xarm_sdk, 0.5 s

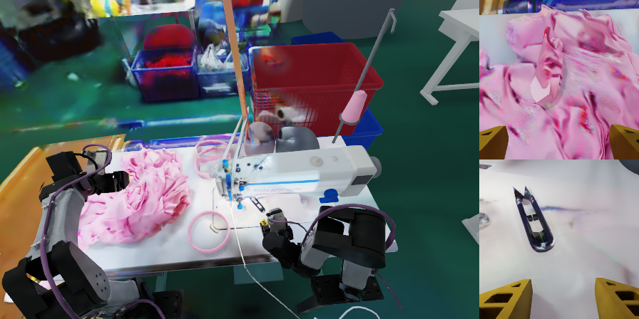R 241 -113 110, 91 11 -40, 16 -98 8, 41. L 367 426 287, 69 -4 -72, -5 -100 1, 68. Camera -91 11 907, 62 -3 -78, -8 -100 -3
right.set_servo_cartesian([240.6, -112.9, 110.1, 168.3, -65.6, 19.8])
right.set_gripper_position(371)
left.set_servo_cartesian([366.7, 426.0, 287.4, 179.1, -43.9, -2.2])
left.set_gripper_position(618)

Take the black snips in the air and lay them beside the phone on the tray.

right.set_servo_cartesian([252.5, -95.2, 123.9, 177.0, -70.4, 15.3])
right.set_gripper_position(382)
left.set_servo_cartesian([366.7, 425.7, 287.5, 179.0, -44.0, -2.2])
left.set_gripper_position(624)
